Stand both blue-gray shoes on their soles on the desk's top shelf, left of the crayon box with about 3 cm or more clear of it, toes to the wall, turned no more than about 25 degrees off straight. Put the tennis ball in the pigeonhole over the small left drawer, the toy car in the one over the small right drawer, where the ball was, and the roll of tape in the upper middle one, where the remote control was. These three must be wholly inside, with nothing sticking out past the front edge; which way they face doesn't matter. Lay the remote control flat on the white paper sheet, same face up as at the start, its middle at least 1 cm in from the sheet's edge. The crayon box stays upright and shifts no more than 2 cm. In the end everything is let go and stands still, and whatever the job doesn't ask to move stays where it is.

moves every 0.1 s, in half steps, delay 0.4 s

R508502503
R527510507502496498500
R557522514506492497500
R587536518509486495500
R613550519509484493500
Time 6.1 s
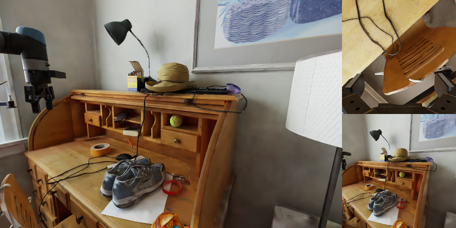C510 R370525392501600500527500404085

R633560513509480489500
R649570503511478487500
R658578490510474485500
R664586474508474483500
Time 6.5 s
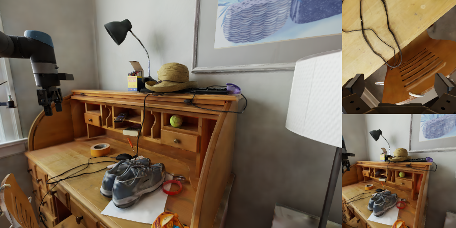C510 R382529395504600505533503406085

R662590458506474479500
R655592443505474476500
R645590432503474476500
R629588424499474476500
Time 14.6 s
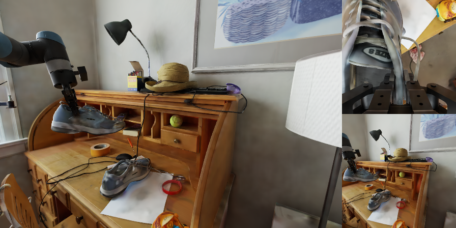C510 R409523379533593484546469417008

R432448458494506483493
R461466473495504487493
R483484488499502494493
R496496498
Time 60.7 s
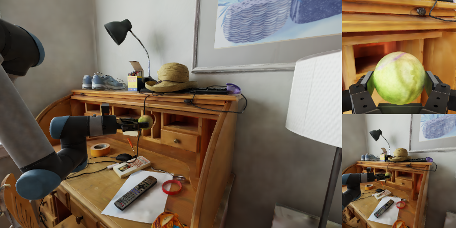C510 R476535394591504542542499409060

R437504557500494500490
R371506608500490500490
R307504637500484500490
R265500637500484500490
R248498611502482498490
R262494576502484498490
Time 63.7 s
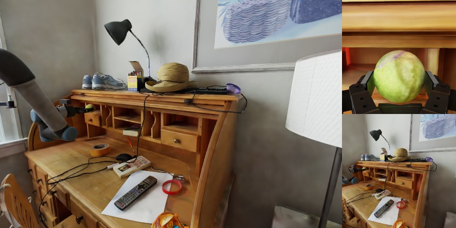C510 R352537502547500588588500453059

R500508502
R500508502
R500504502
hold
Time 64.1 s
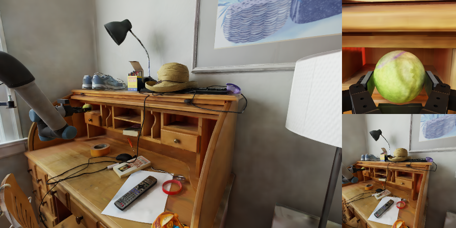C510 R348537505545499589589500455059

hold
hold
R502502504
R503502508
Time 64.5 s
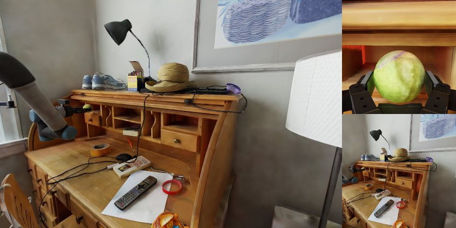C510 R348538505545500589589500455059

R506502515
R508502517
R511504523
R513506528
R512504519
R512502519
R514500522
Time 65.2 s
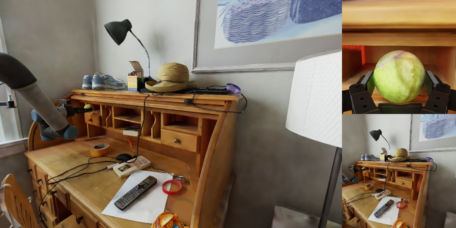C510 R349539508545500589589500455059

R517502530
R517502528
R515502526
R513500524
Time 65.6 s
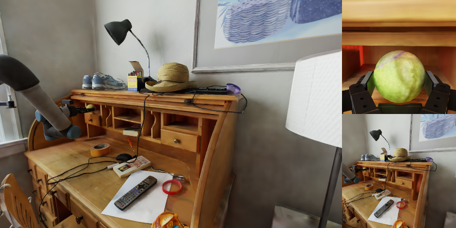C510 R350539512545500589589500455059

R513500524
R513500524
R512502517
R510502515
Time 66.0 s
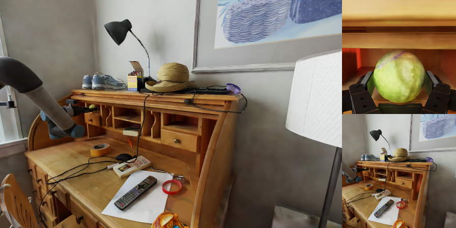C510 R353539517545500589589500455059

R511502513
R510500515
R510500515
R508500515
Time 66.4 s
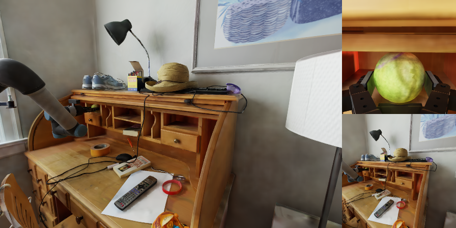C510 R355539521545500589589500455059

R507502509
R507502507
R507502509
R507502511
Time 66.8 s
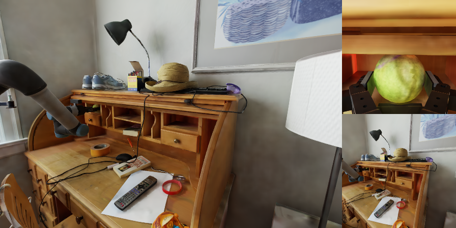C510 R356539523545500589589500455059

R507502509
R507500507
R505500507
R505500507
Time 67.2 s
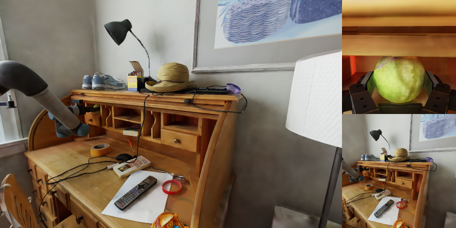C510 R357539525545500589589500455059

R505502507
R505502507
R505502507
R506500505
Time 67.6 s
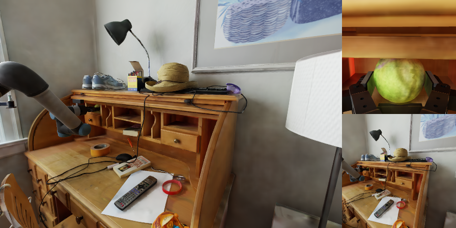C510 R358539526545500589589500455059

R504500504
R504502504
R504502504
R504502504
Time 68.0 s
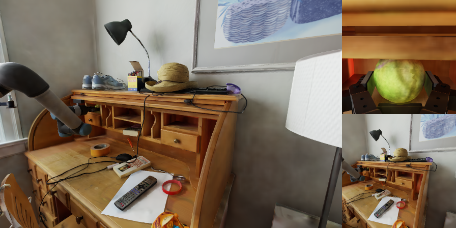C510 R358539527545500589589500455059

R506502505
R506502505
R506502505
R504502504
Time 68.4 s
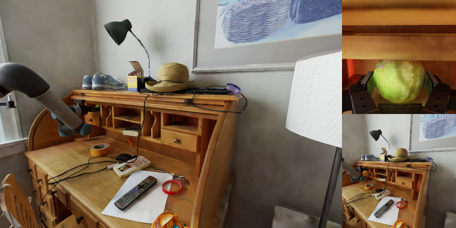C510 R358539528545500589589500455059

R504502502
hold
hold
hold
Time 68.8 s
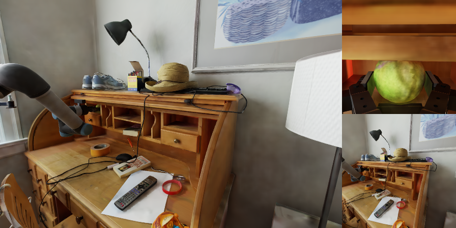C510 R359539529545500589589500455059

R502502500498500500515
R500502500498500500515
R500500500500500500515
R500496500502500500509
hold
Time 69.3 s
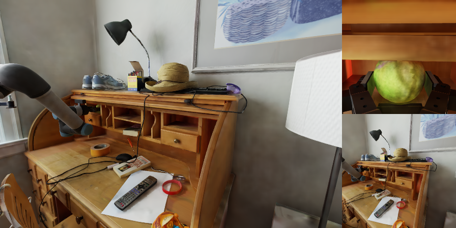C510 R359540529545500589589500455059

hold
hold
hold
hold
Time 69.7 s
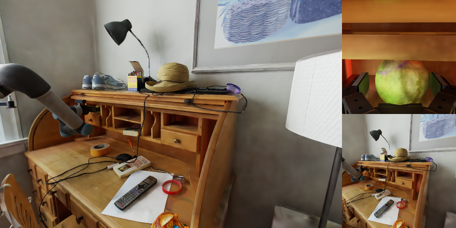C510 R359540529545500589589500455074

R492500485
R471502450
R450500408
R435496378
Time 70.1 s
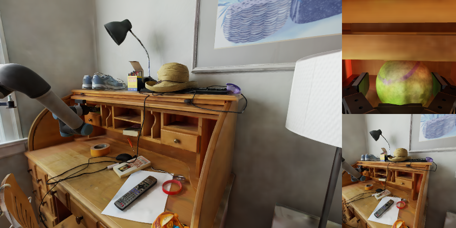C510 R359540529545500589589500455074

R439492376
R456490409
R479490455
R493490487
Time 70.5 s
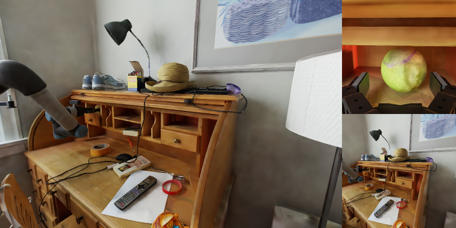C510 R354541518545500589589500455074

R498492498
R498492498
R498494498
R498494498
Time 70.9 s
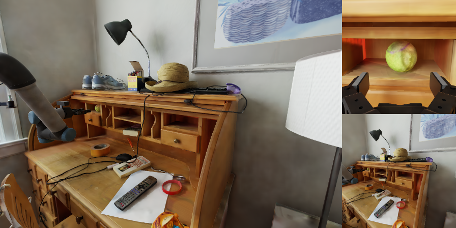C510 R347541504545500589589500455074

R498496500
hold
hold
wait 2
R500498500500500500473
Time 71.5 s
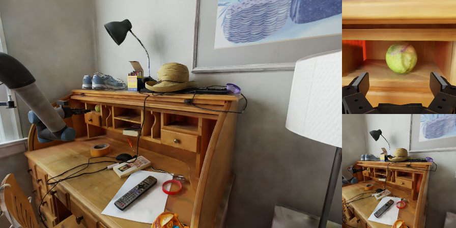C510 R347540504545500589589500455074

R500498500500500500473
R500498500500500500475
R500500500500500500490
hold
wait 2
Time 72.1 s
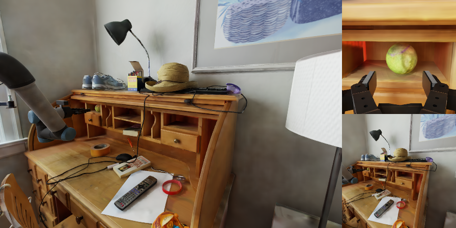C510 R347540504545500589589500455052

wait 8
R510506499496500500500
R535522492486502500500
R570544482471504505500
R603566465459506509500
R623586443448506514500
R628602418444508518500
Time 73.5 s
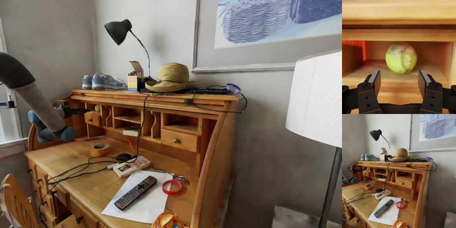C510 R348540504545501589589499455047

R623614391441508526500
R607618371444508532500
R584614359450508537500
R558602358458510538500
